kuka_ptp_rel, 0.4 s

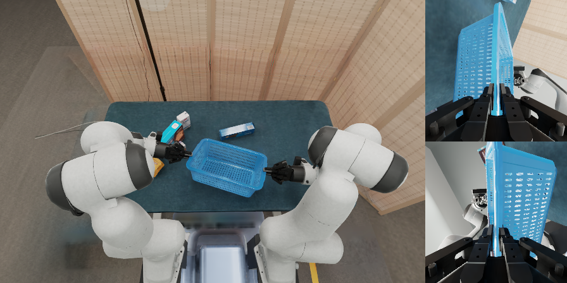R joints -13 18 -26 -149 61 78 -99, 311 -218 178, 11 99 -4, -46 2 -89, 8. L joints 4 2 13 -149 -65 100 -4, 380 149 199, 1 -93 -37, 35 -34 87, 8. Camera -102 34 1125, 52 0 -86, 1 -100 0

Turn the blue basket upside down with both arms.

R: PTP_REL {A1 -1.22, A2 7.15, A3 1.09, A4 5.24, A5 2.44, A6 -7.18, A7 20.35}
R: GRIP(0.1)
L: PTP_REL {A1 0.01, A2 3.47, A3 -0.06, A4 4.88, A5 2.29, A6 -7.19, A7 -26.47}
L: GRIP(0.1)
